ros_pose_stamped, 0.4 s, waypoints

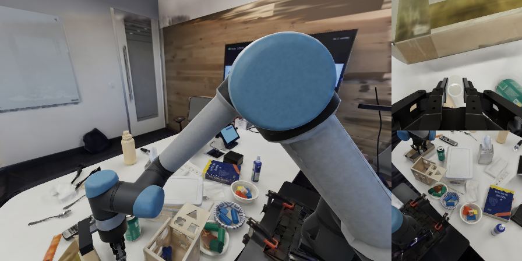R 496 430 128, -1 -1 -100, 98 -21 -1, 22. Camera 100 526 684, 61 -71 -36, -75 -66 1
pose: {position: {x: 0.4961, y: 0.4304, z: 0.1284}, orientation: {x: 0.779, y: 0.627, z: -0.006, w: 0.001}}
gripper: {position: 0.0220}

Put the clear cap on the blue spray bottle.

pose: {position: {x: 0.4977, y: 0.4311, z: 0.1491}, orientation: {x: 0.779, y: 0.628, z: -0.001, w: 0.002}}
gripper: {position: 0.0000}
